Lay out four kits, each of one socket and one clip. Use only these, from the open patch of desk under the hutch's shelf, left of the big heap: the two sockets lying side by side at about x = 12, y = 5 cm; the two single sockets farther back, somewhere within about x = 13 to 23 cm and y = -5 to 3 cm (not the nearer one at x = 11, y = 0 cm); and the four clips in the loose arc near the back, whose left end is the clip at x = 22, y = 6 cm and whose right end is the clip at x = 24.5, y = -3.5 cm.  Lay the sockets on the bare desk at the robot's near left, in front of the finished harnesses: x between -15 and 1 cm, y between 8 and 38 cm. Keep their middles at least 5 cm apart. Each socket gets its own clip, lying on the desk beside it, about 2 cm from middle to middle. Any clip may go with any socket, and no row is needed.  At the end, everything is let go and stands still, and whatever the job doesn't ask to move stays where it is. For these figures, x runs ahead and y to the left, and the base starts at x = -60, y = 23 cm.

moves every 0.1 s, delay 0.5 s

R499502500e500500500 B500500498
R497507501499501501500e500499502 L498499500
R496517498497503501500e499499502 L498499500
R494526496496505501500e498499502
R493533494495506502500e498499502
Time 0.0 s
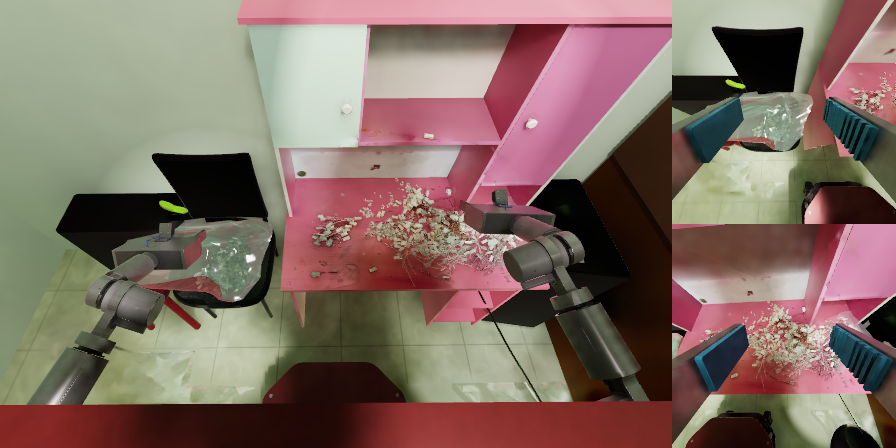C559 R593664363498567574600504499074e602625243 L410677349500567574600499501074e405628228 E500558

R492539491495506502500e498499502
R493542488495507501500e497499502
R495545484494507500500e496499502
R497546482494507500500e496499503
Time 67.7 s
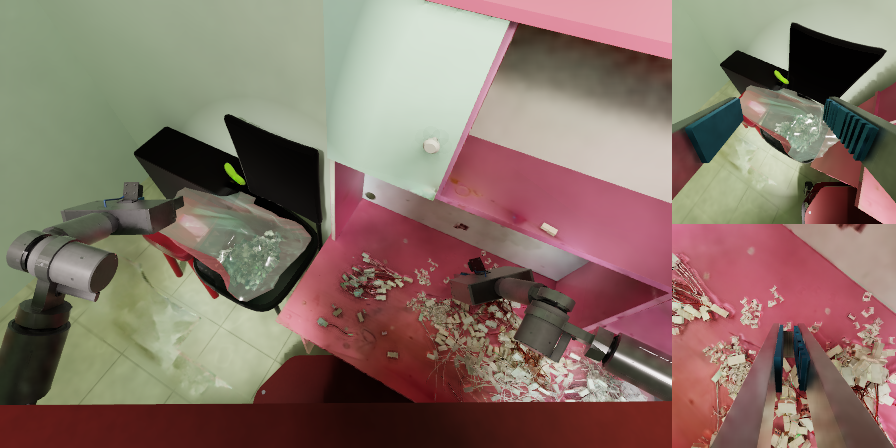C558 R576694329488587548596499527009e625614243 L404641350499567574600499503074e397625240 E500558

R478499485e485501489
R496500498
hold
hold
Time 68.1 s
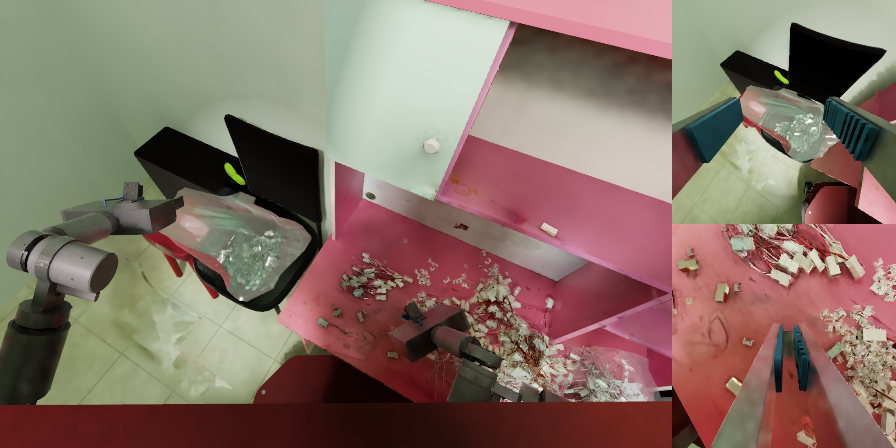C558 R536702303476587543587500549009e604624230 L404641350499567574600499503074e397625240 E500558

hold
hold
R500506500
R500512500
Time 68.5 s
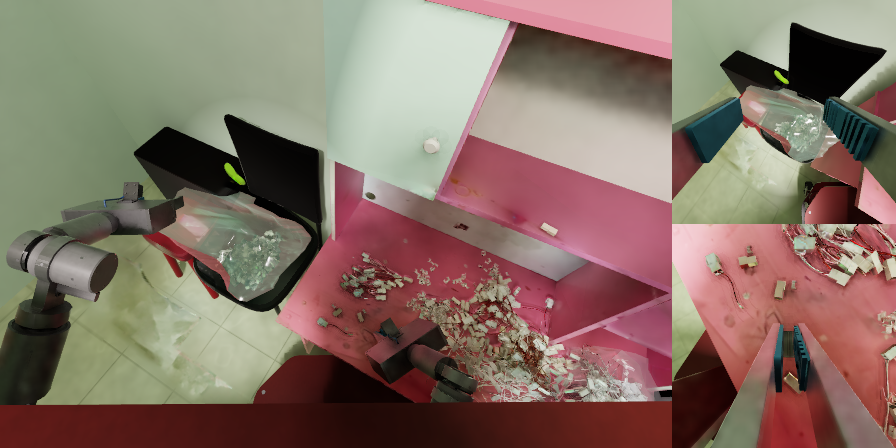C558 R526702297474587542585501552009e595625224 L404641350499567574600499503074e397625240 E500558

R500514500
R500514500501500500500
R500512500
R499507500
R499504500
R500502500500499500510
R500501500500499500509
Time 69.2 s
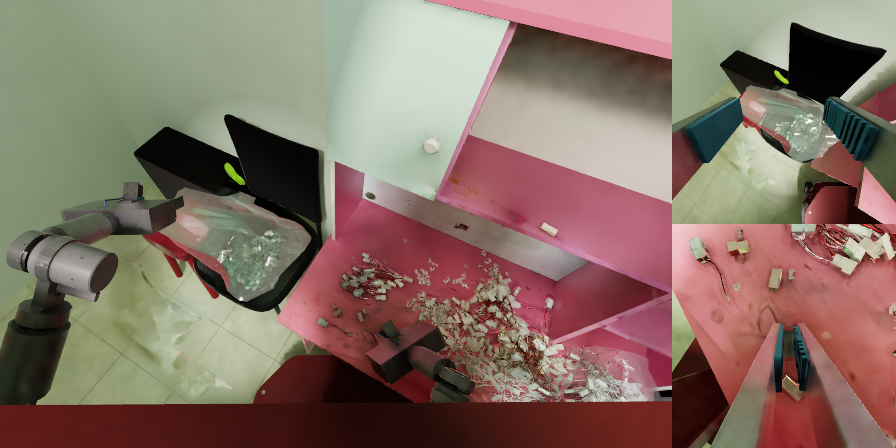C558 R527708297474587542586500552009e595625224 L404641350499567574600499503074e397625240 E500558

hold
hold
hold
hold
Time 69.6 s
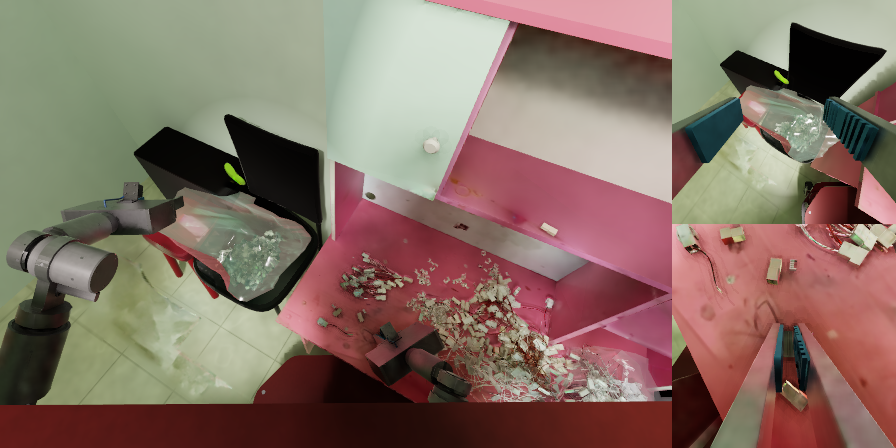C558 R527710297474587542585500552014e594625224 L404641350499567574600499503074e397625240 E500558

R502490501
R504480503
R520475513
R535472522
R541470527
R540470527
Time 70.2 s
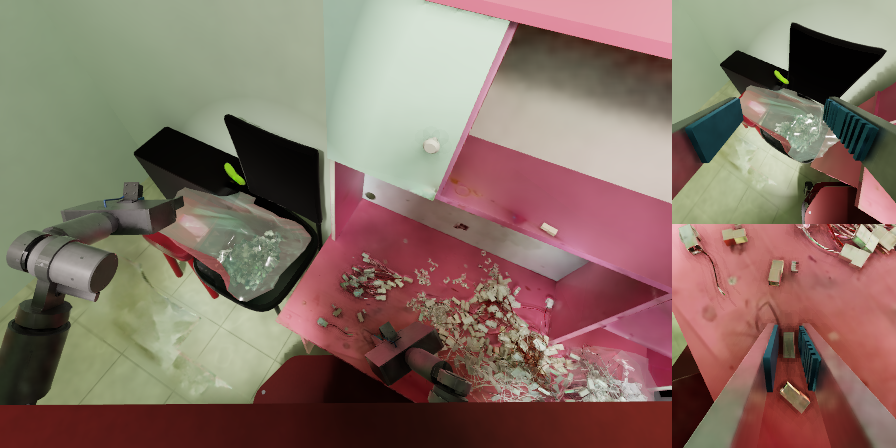C558 R527708297473587542585500553018e596625225 L404641350499567574600499503074e397625240 E500558

R524483516e525493517
R507496504e512496510
hold
hold
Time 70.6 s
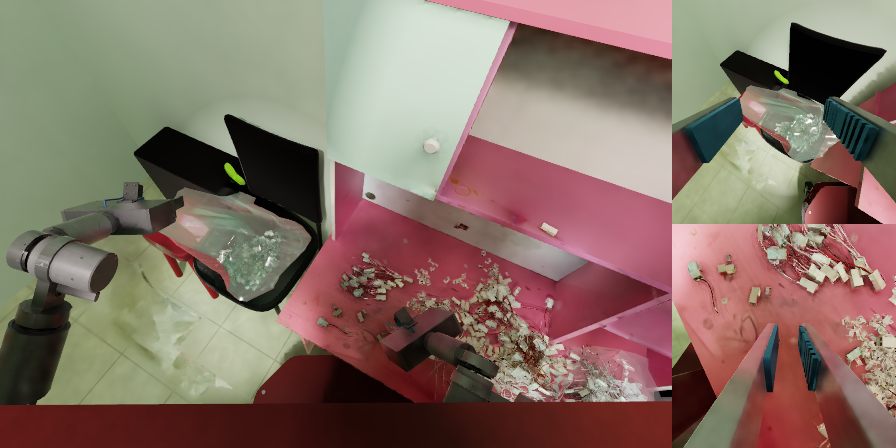C558 R538696305473587542585500553018e604624228 L404641350499567574600499503074e397625240 E500558

hold
hold
R505502505500502499500e499501501
R518506520501508499500e497501506
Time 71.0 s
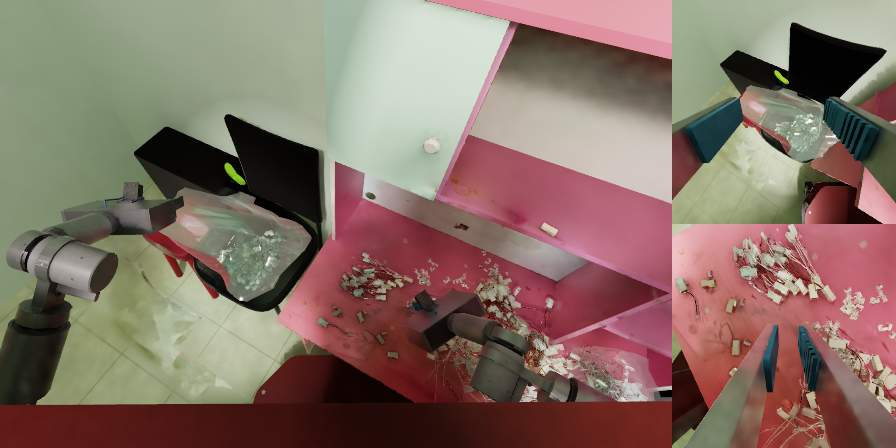C558 R545692309474587542585500553018e611622232 L404641350499567574600499503074e397625240 E500558

R536511538501514498500e496501511
R552514551502519497500e495501517
R562514556502524498500e494500520
R570514554501526499500e493500522
R572513548501527501500e493499523
R569513538501527502500e493498522
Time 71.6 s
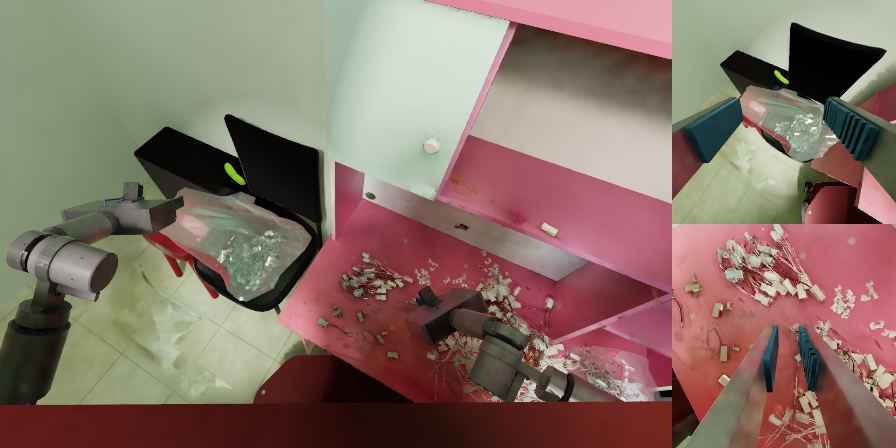C558 R553695317481587545590498543018e610622235 L404641350499567574600499503074e397625240 E500558

R561513528500524502500e493498521
R548512518500520502500e493497518
R534509511500515503500e495498514
R519506505499509502500e497499508
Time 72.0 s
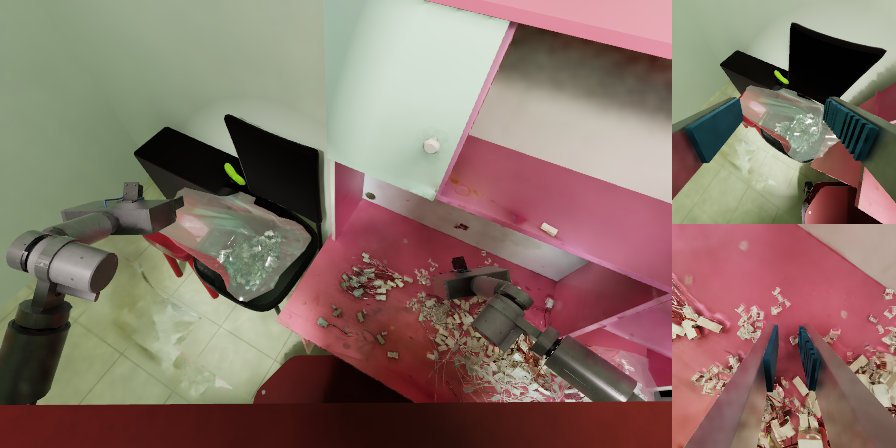C558 R581701340500586550600496506018e607622244 L404641350499567574600499503074e397625240 E500558

R507502502500503501500e499499504
hold
hold
hold
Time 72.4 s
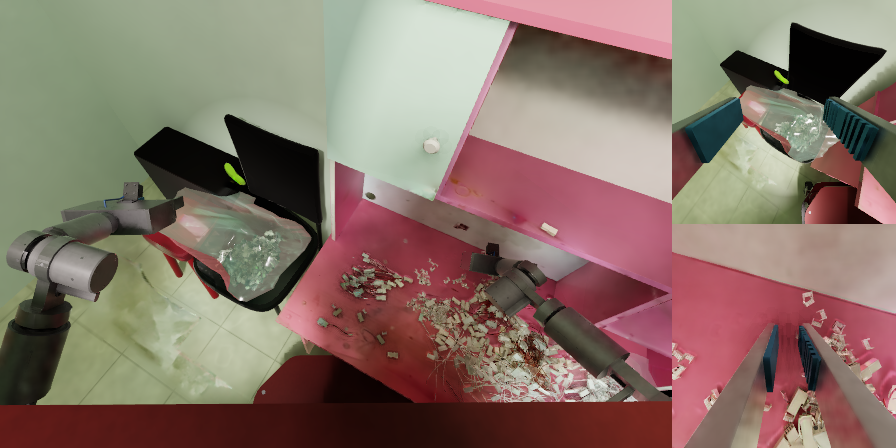C558 R603707348513587548597499475018e605621250 L404641350499567574600499503074e397625240 E500558

hold
R500502499
R500503499
R501504499499501499500
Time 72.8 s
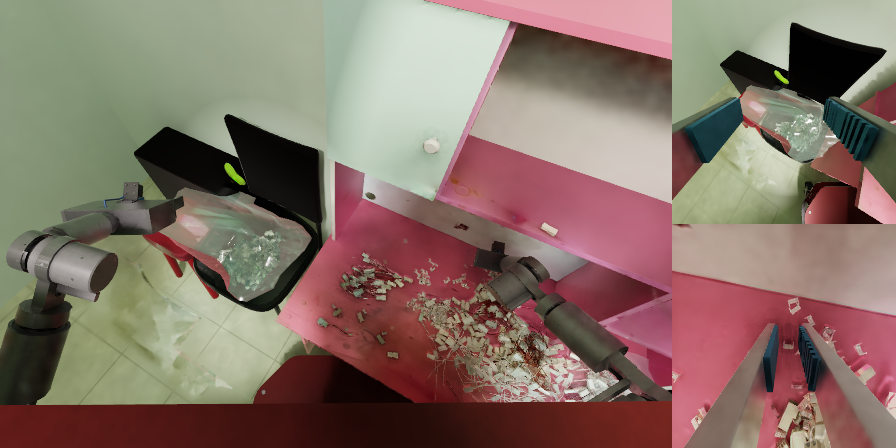C558 R604707349513587548596500473018e604621252 L404641350499567574600499503074e397625240 E500558

R500504499
R499503500
R500504500
R500504500
R500502500
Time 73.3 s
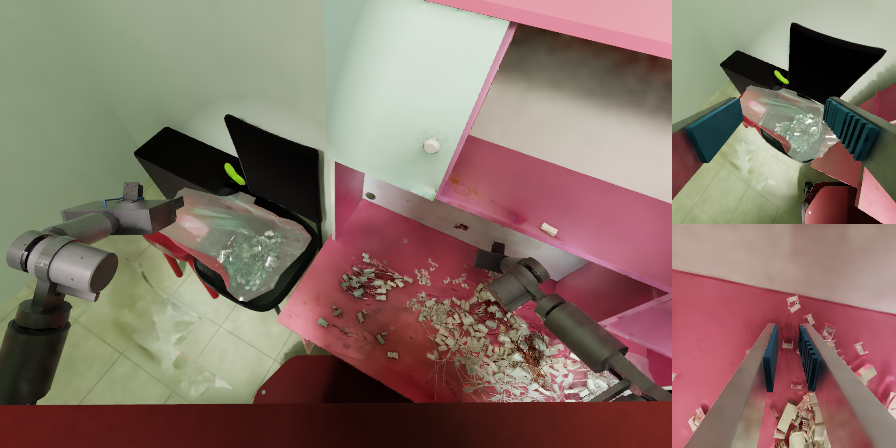C558 R604708349514587547596500472018e604621252 L404641350499567574600499503074e397625240 E500558

R500502500
R500502501
R500502500
R500500500
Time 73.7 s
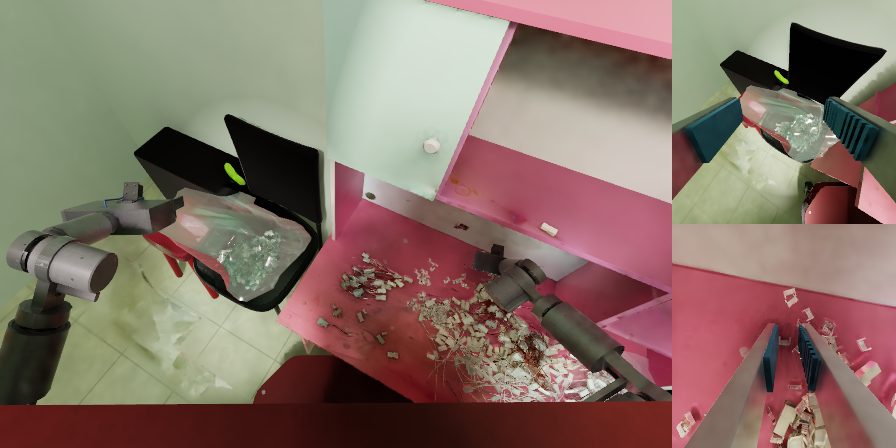C558 R605710348515587547596499472018e603621253 L404641350499567574600499503074e397625240 E500558

R500500500
hold
hold
R500499500
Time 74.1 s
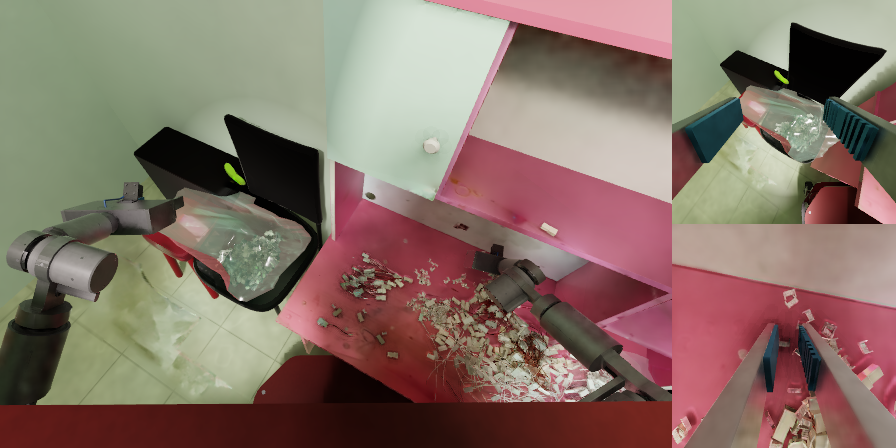C558 R605710349515587547596499472018e603621253 L404641350499567574600499503074e397625240 E500558

R500497500
R500497500
R499499501
R498501502
R497501502501499501500
R498501501
hold
R500501500
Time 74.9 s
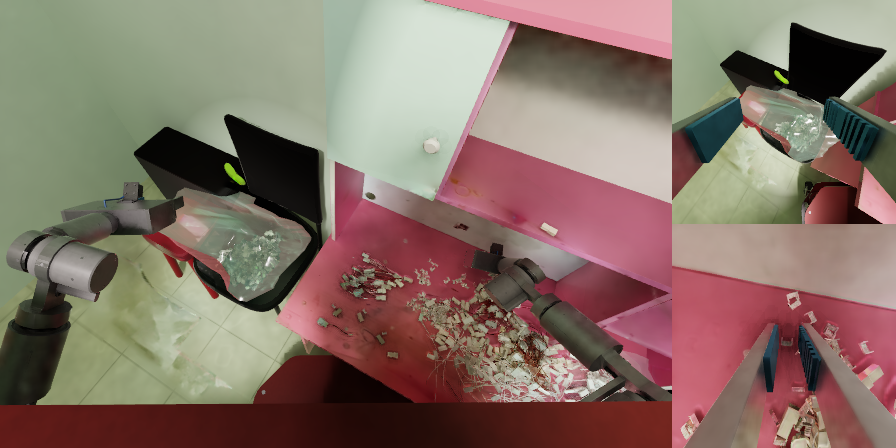C558 R604709349514587547596499472018e603621253 L404641350499567574600499503074e397625240 E500558

R500502500
R500502500
R500502500
R500502500
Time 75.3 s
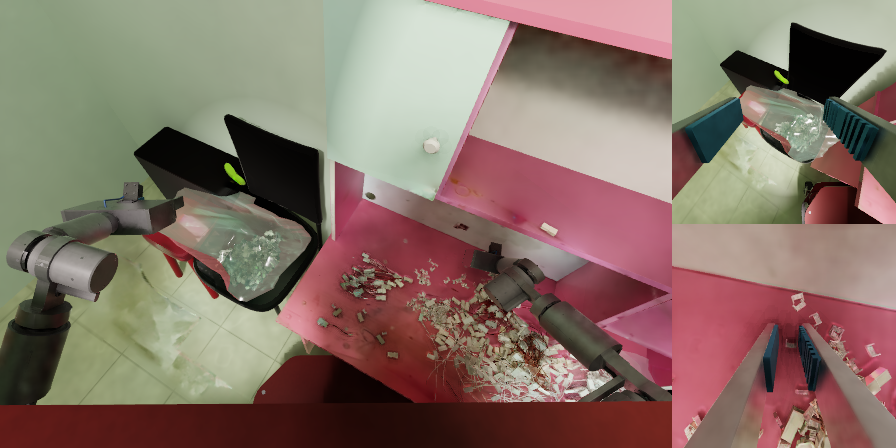C558 R603709350513587548596501473018e603621253 L404641350499567574600499503074e397625240 E500558

R500503500
R500503500
R500500500
R500500500
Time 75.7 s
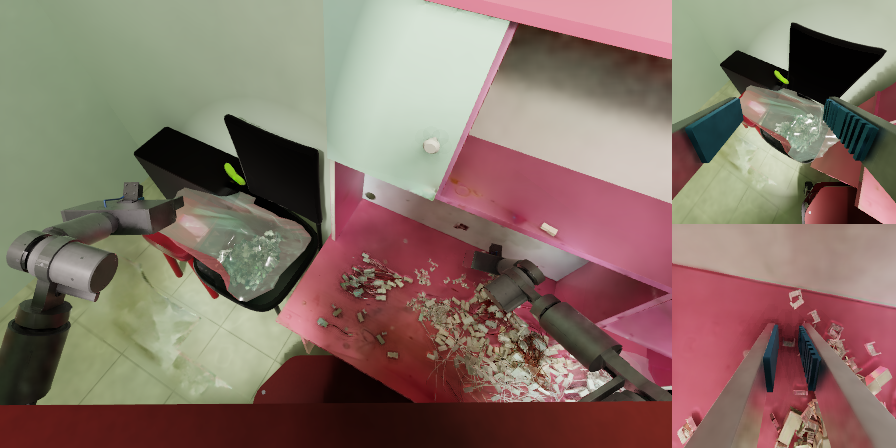C558 R604710349513587548596500473018e603621253 L404641350499567574600499503074e397625240 E500558

R502503502
R501501501
R500499500
R500498499
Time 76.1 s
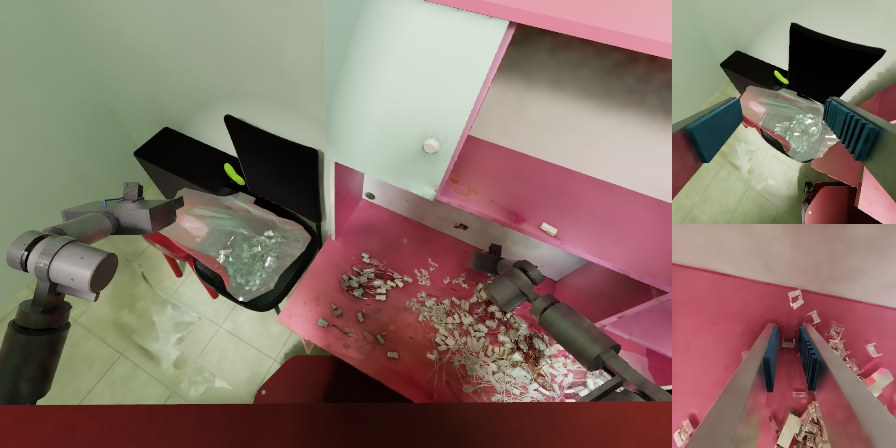C558 R603710349514587548596500473018e602621253 L404641350499567574600499503074e397625240 E500558

hold
hold
hold
hold
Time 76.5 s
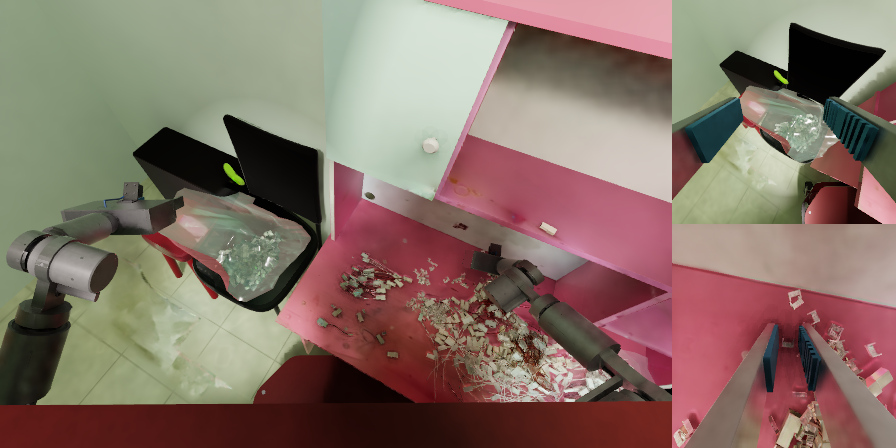C558 R603710350513587548596500473018e602621253 L404641350499567574600499503074e397625240 E500558

R500501500500500500489
R500501500500500500489
hold
hold
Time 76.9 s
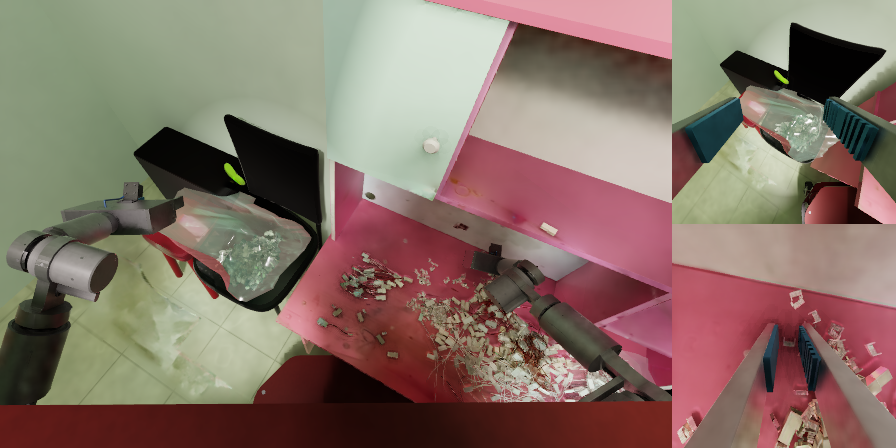C558 R603710349513587548596500473018e602621253 L404641350499567574600499503074e397625240 E500558

hold
R498490499
R496480497
R481474487
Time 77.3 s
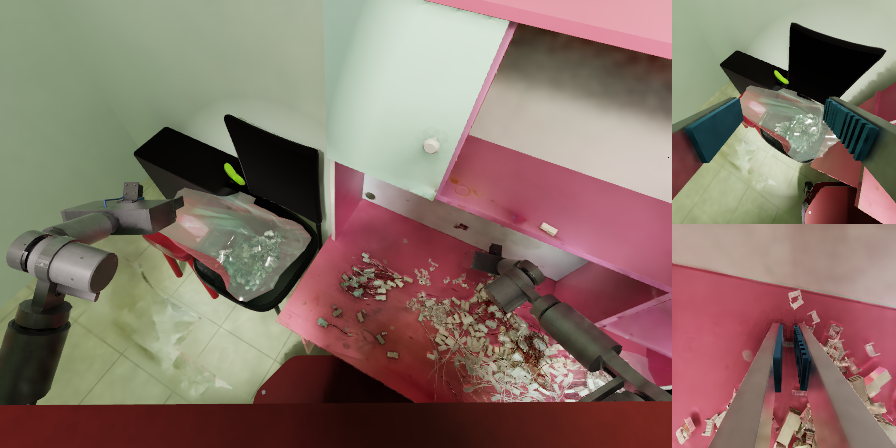C558 R604710349513587548596500473010e603621252 L404641350499567574600499503074e397625240 E500558

R466472477
R460472473
R461471474
R478484485
R494497496
hold
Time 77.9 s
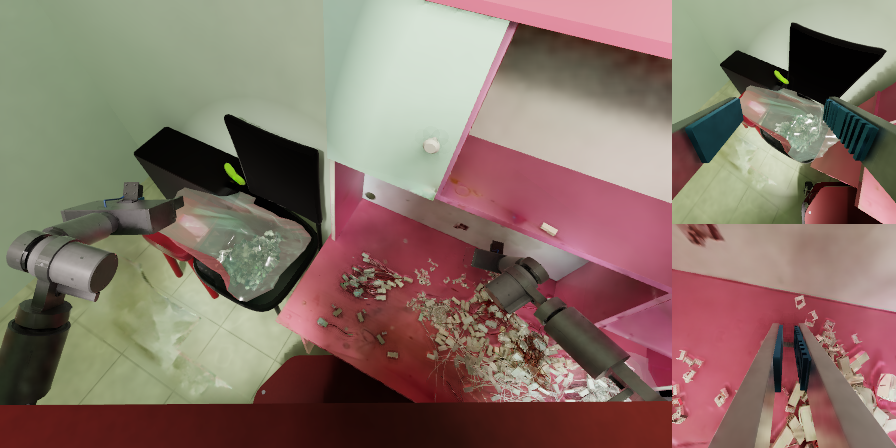C558 R598701346513587548596500472010e603622248 L404641350499567574600499503074e397625240 E500558

hold
hold
R476510486499493498500e493502490
R421528452499478497500e480505467
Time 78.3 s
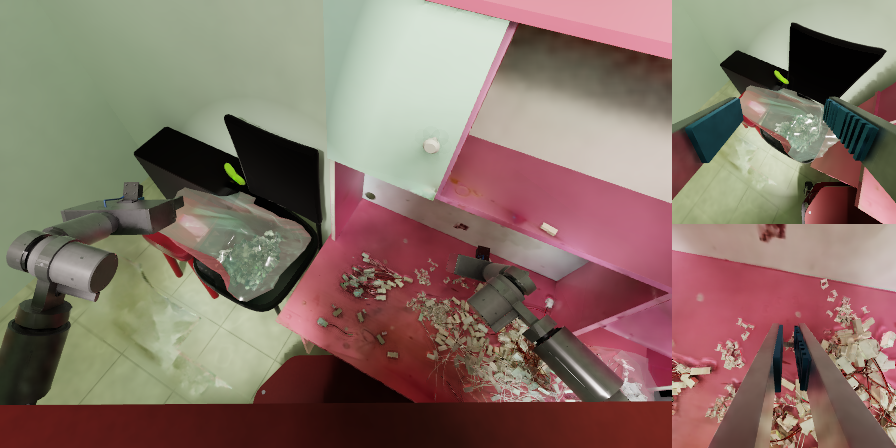C558 R586692338513587548596501473010e599624241 L404641350499567574600499503074e397625240 E500558

R374534421499467500500e470504449
R390522427499472503500e474501456
R450507465500488502500e489499479
R491501493
hold
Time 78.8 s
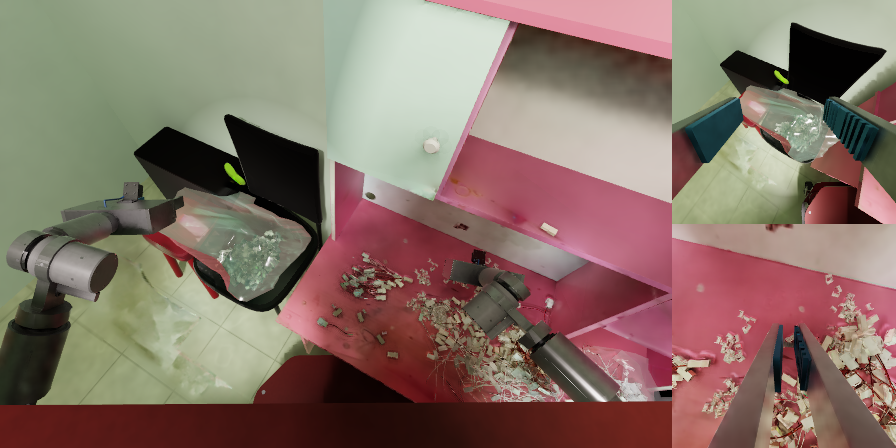C558 R572697329509587549599497487010e596625236 L404641350499567574600499503074e397625240 E500558

hold
hold
R500506500
R501512501
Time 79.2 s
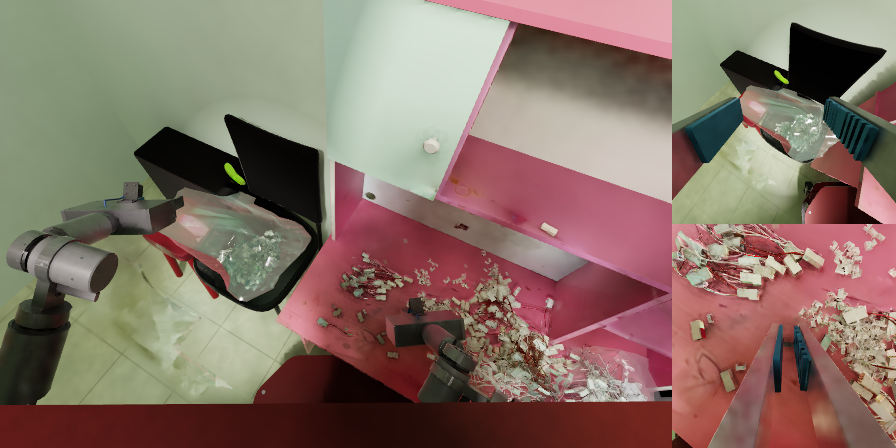C558 R544703310494587549599500511010e590625224 L404641350499567574600499503074e397625240 E500558

R500514500
R500514501
R500509501
R500504500
R500504500
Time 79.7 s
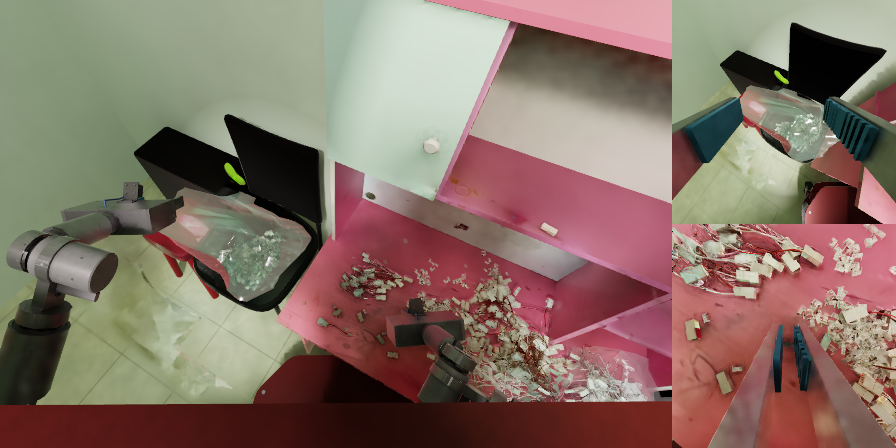C558 R545705310495587549599500511010e590625224 L404641350499567574600499503074e397625240 E500558

R500503500500499500509
R499500500500499500509
hold
hold
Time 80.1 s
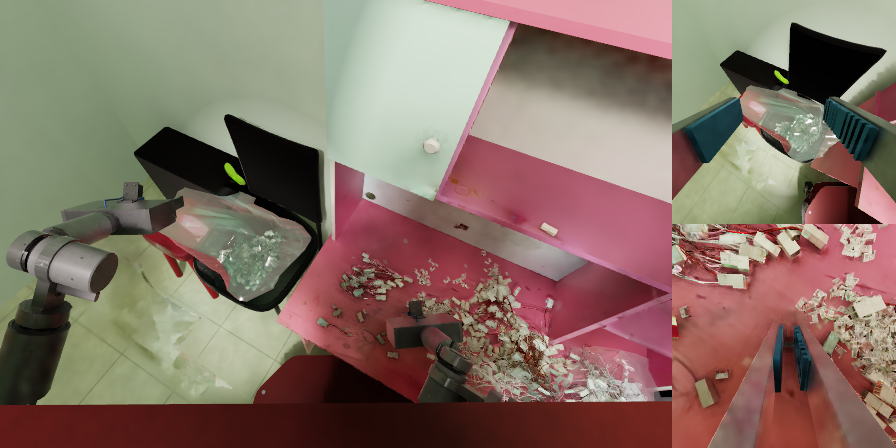C558 R545709310495587549599500511010e589626225 L404641350499567574600499503074e397625240 E500558

hold
hold
R503491501
R505481502
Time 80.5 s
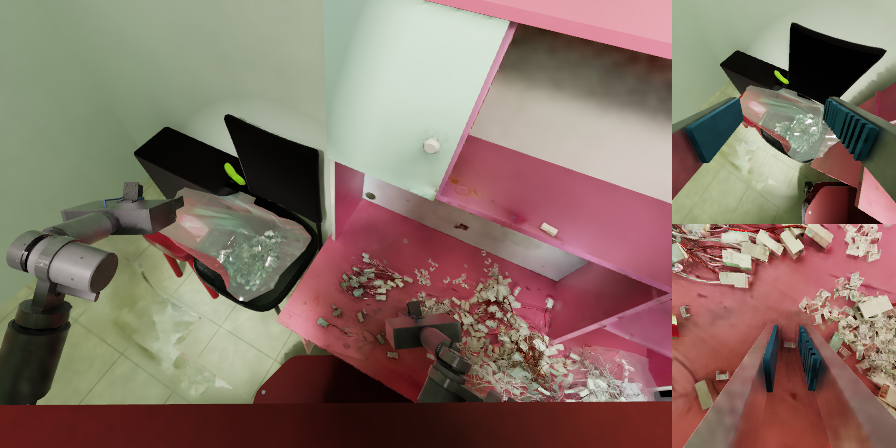C558 R545710310494587549599500512018e589626225 L404641350499567574600499503074e397625240 E500558

R519471507500500500506
R532465513500500500506
R523480509
R506496502
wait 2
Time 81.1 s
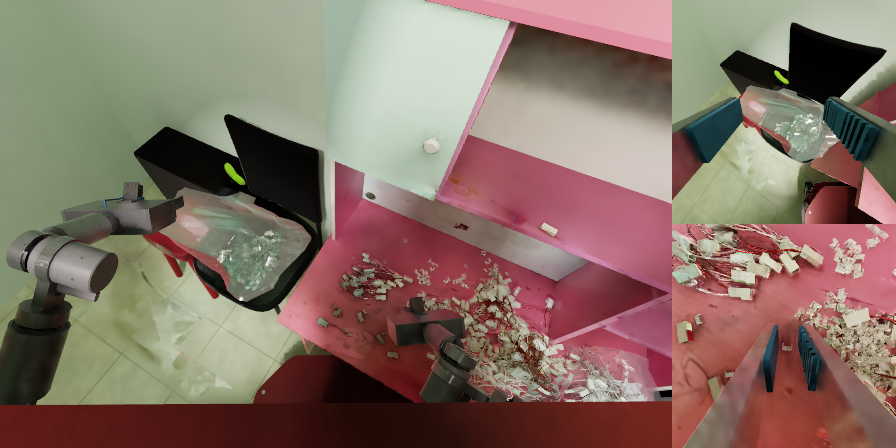C558 R548702312494587549599500513022e592625225 L404641350499567574600499503074e397625240 E500558

hold
R503501501500502500500e500500501
R511504506499507500500e498501505
R520507512499512499500e496501510
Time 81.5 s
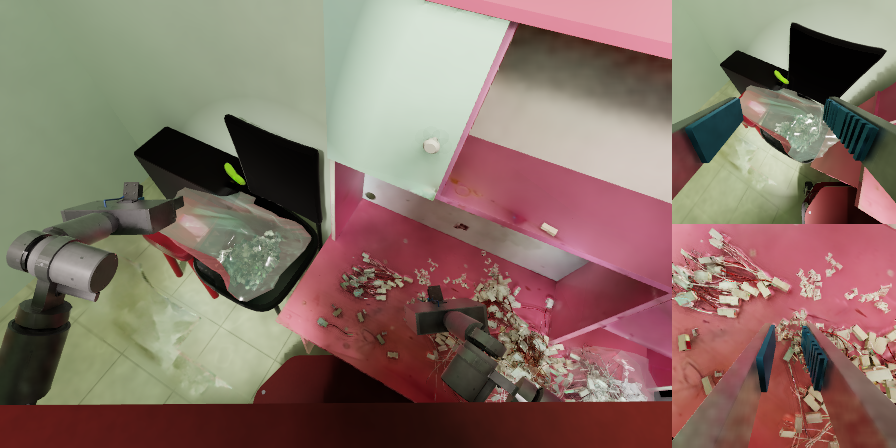C558 R554697315494587550599500512024e597625225 L404641350499567574600499503074e397625240 E500558

R528508517499517499500e495501514
R535509519500521498500e494501517
R541509520500525498500e493500520
R543508520501527498500e492500523
R544506519502528498500e492499524
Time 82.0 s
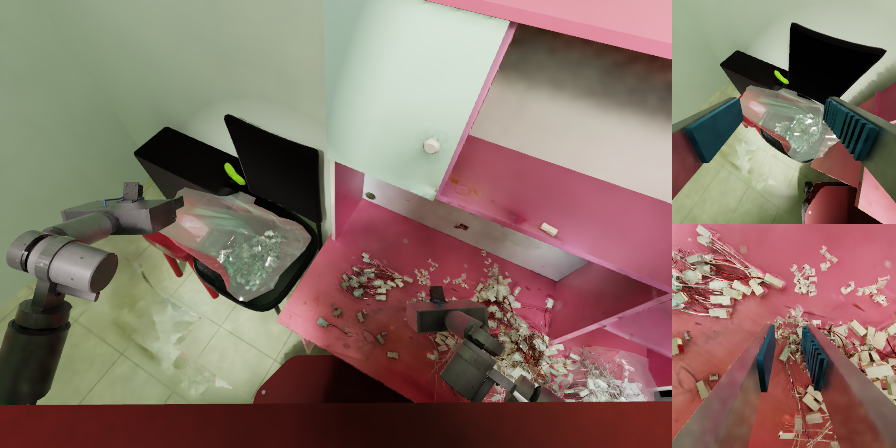C558 R558699316499587548600499502024e596625228 L404641350499567574600499503074e397625240 E500558

R543503516503528498500e492498523
R540501513503527498500e492497522
R535499510504524498500e492497521
R530498508504522499500e493496518
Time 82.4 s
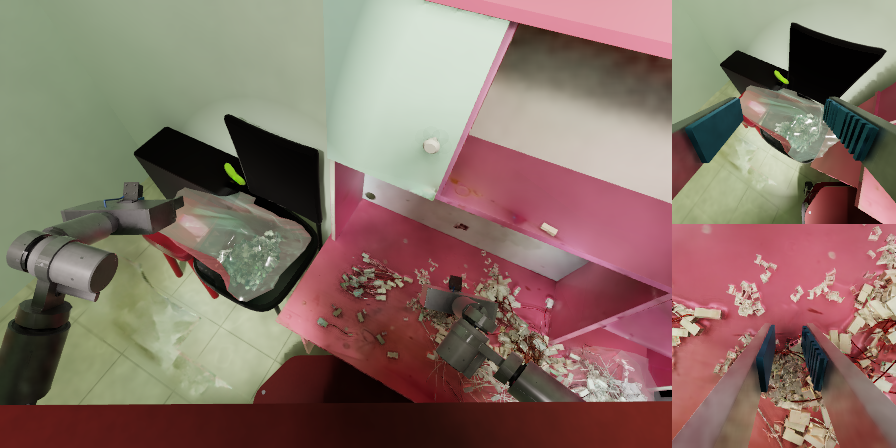C558 R575703325519587545594497466024e593625236 L404641350499567574600499503074e397625240 E500558

R524498505503518499500e494496516
R517497504503513499500e496497512
R510498502502508499500e497498507
R504499501501503499500e498499503
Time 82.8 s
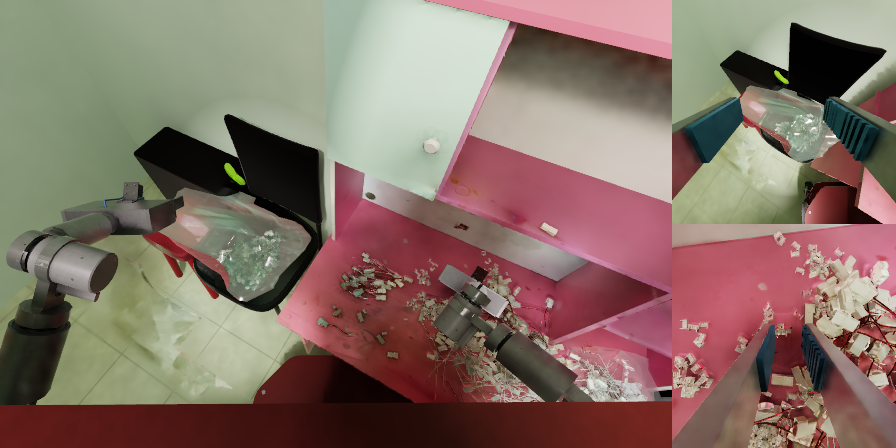C558 R592704330538584537573497431024e589624245 L404641350499567574600499503074e397625240 E500558

hold
hold
hold
hold
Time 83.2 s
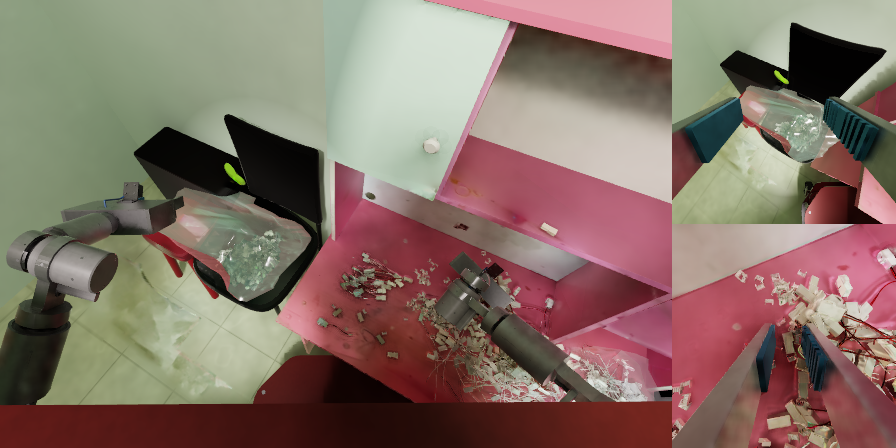C558 R600703332547582532557500418024e587623249 L404641350499567574600499503074e397625240 E500558

R500502500500500500476
R500504500500500500476
R500504501
R499504501
R499504501
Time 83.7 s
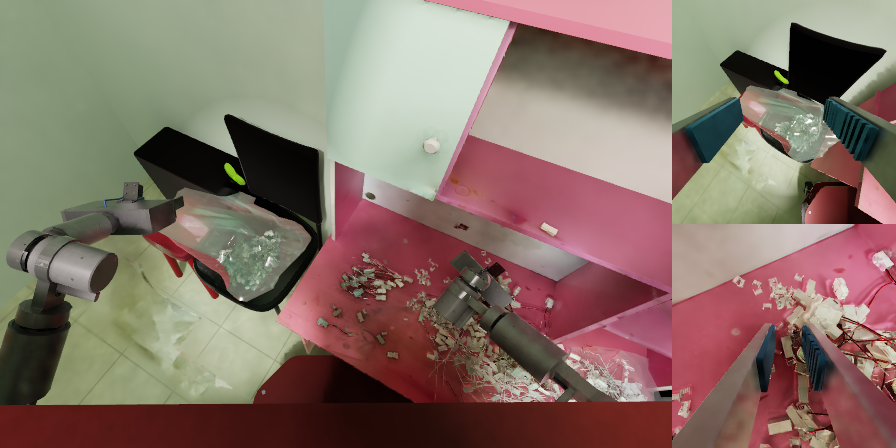C558 R600703332547582532557500418024e587623250 L404641350499567574600499503074e397625240 E500558

R500504500
R500503500
R500502500
R500502501
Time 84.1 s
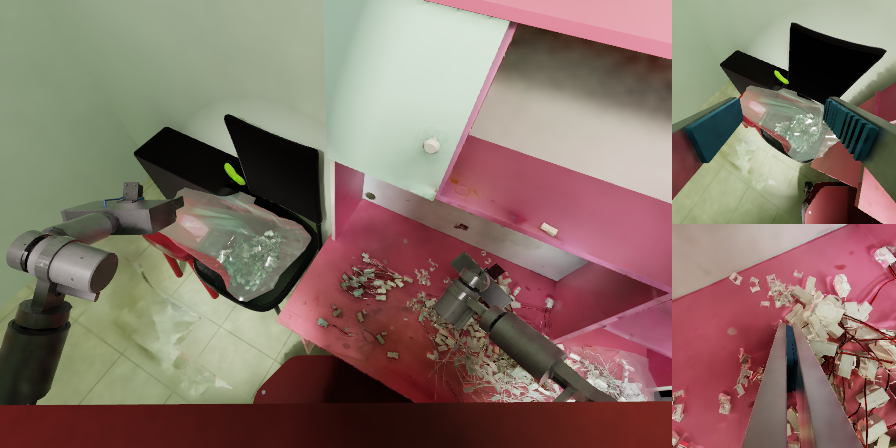C558 R600705332547582532556499417000e587623250 L404641350499567574600499503074e397625240 E500558

R500504501
R499504500
R500504500
R500504500e504499503
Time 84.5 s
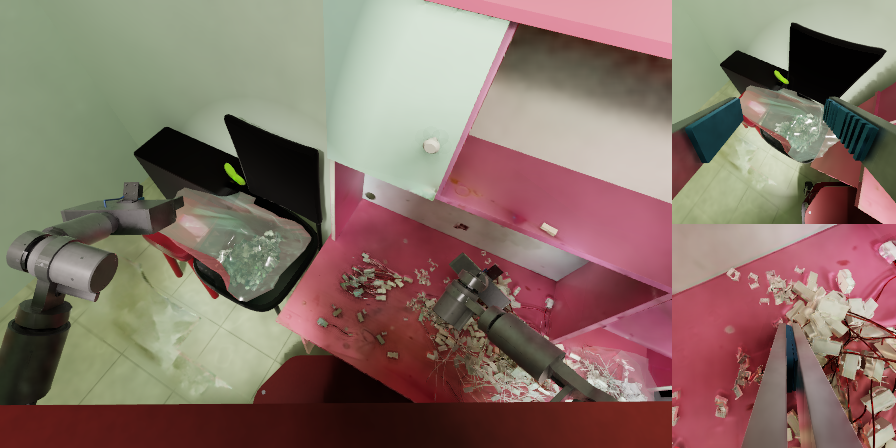C558 R600706332547582532556499417000e586623251 L404641350499567574600499503074e397625240 E500558

R500503500e505499503
R500502500
R500502500
R499503499
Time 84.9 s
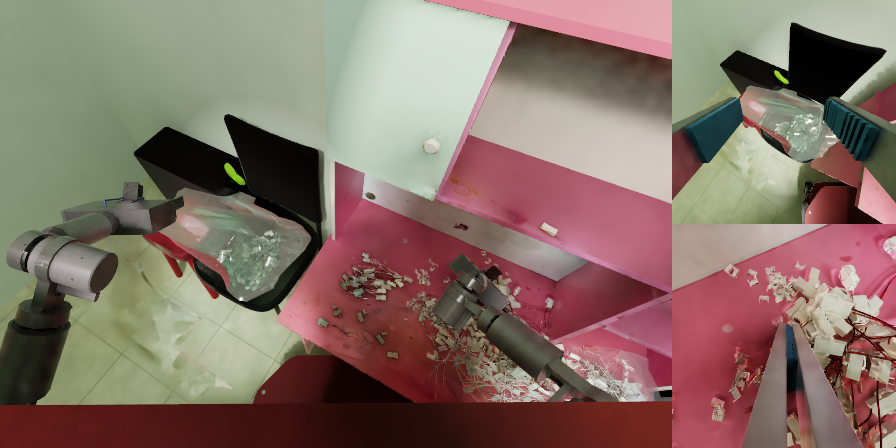C558 R600707332547582532556499417000e586623251 L404641350499567574600499503074e397625240 E500558

R499502499
R499502499
R499502500
R499502500
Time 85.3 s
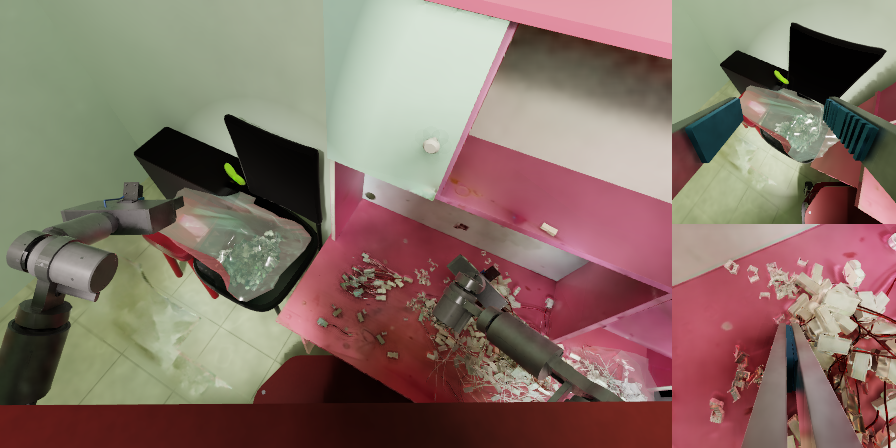C558 R600708332547582532556500417000e587622252 L404641350499567574600499503074e397625240 E500558

R500500500
R500500500
hold
hold
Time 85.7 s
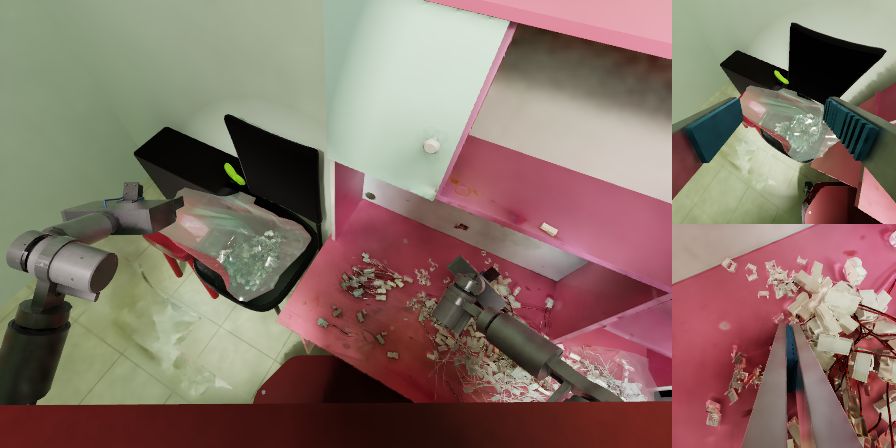C558 R600709332548582532556500417000e587622252 L404641350499567574600499503074e397625240 E500558

hold
R499501500500492500500
R499501501500483500500
R499502500500481500500
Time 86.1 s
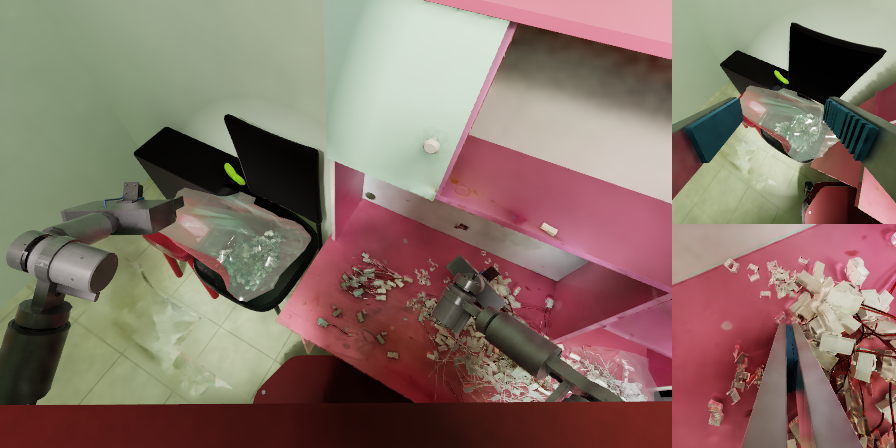C558 R599709332548582532556500417000e587622252 L404641350499567574600499503074e397625240 E500558

R500502500500481500500
R501501500500481500500
R502501500500481500500
R502502501500481500500
R504502501500481500500
R503501501500481500500
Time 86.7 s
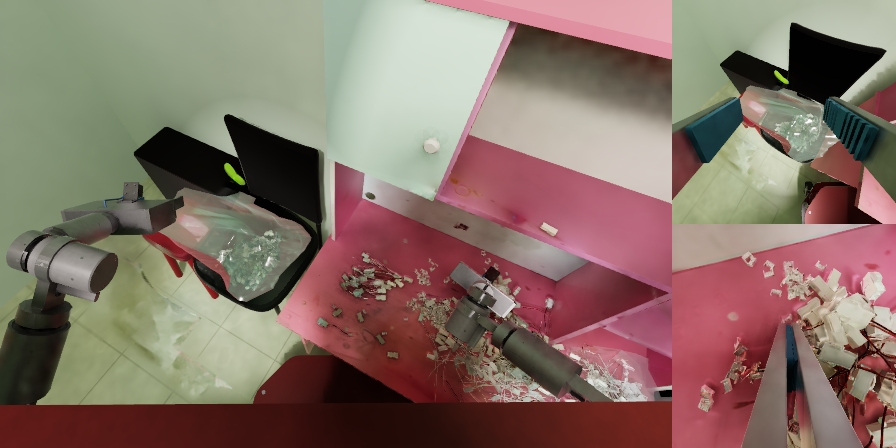C558 R599709333538582544576500435000e596624245 L404641350499567574600499503074e397625240 E500558

R502501501500482500500
R501501500499482500500
R501501500499482500500
R501501501500483500500
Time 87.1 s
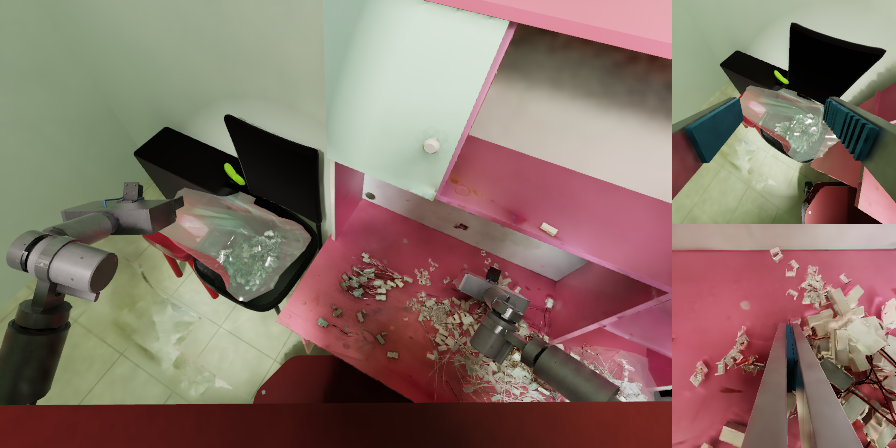C558 R599709334523582553592500461000e606623239 L404641350499567574600499503074e397625240 E500558

R501501501500483500500
R499500503500489500500
R496500506500494500500
R496501504500497500500
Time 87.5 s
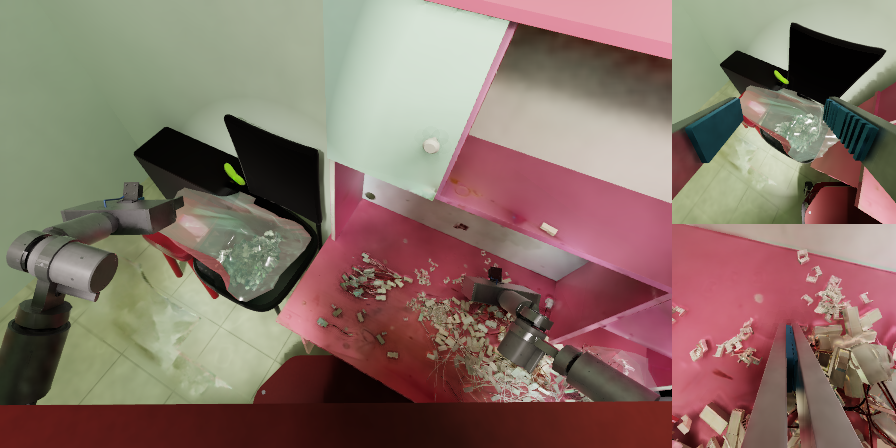C558 R599709335507582557599500488000e617620237 L404641350499567574600499503074e397625240 E500558

R498501505
R499501507
R499500508
R499500508
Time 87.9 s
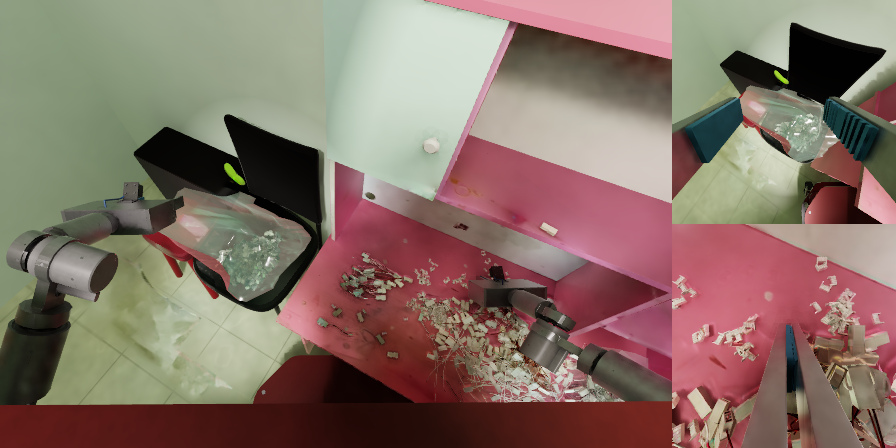C558 R599709336497582558600500504000e623617239 L404641350499567574600499503074e397625240 E500558

R500500505
R500501504
R500501505
R500500505
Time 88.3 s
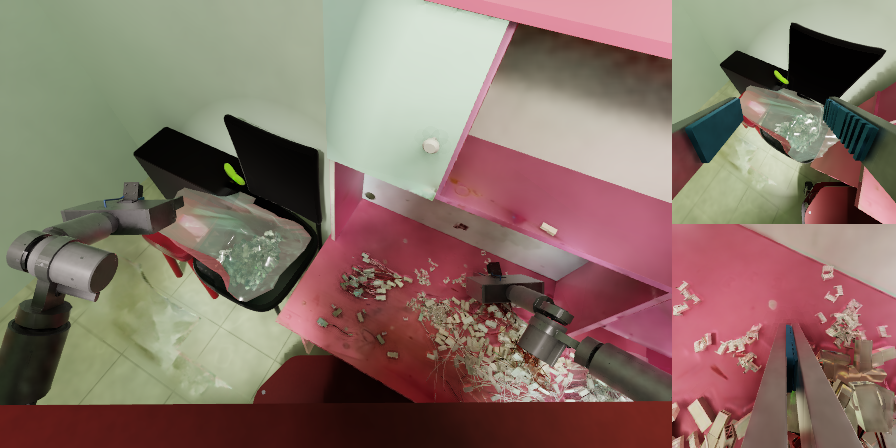C558 R598709339496582558600500506000e622617242 L404641350499567574600499503074e397625240 E500558

R500500505
R500501505
R499501504
R499500503
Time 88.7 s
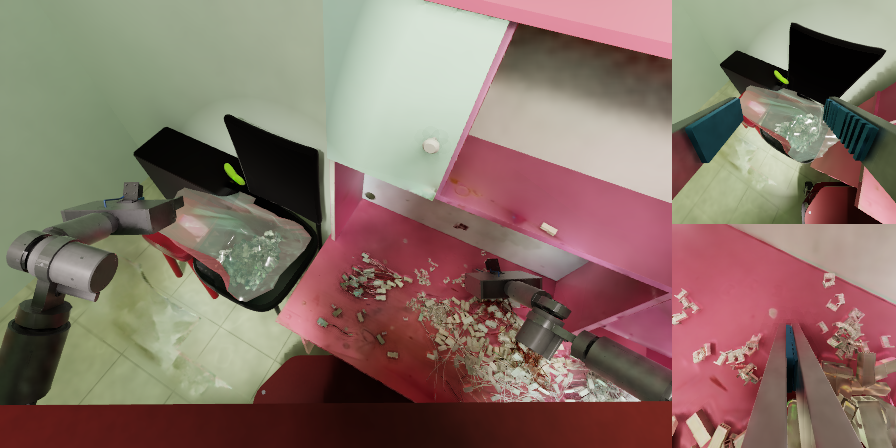C558 R597709341496582558600500506000e622617244 L404641350499567574600499503074e397625240 E500558

R500496501
R500493499
R500493499
R503495500497503500525
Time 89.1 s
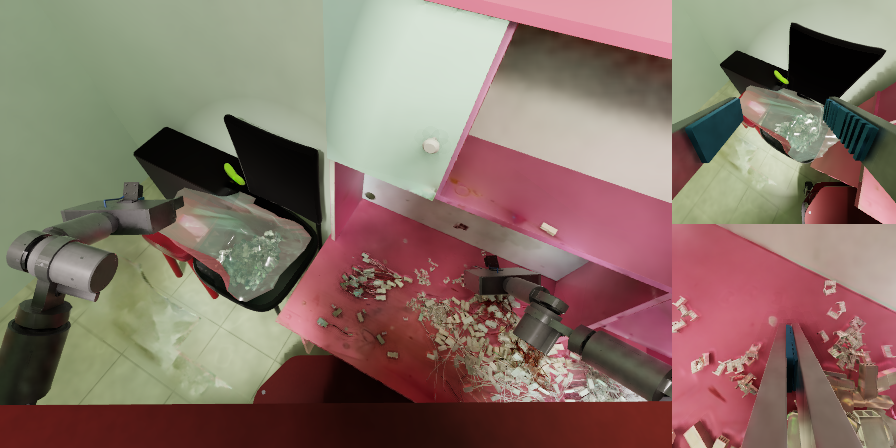C558 R597709344496581558600500506000e621616246 L404641350499567574600499503074e397625240 E500558

R504498500495506500525
R503498502494507500511
R503498501494508500500
R501498501497505500500
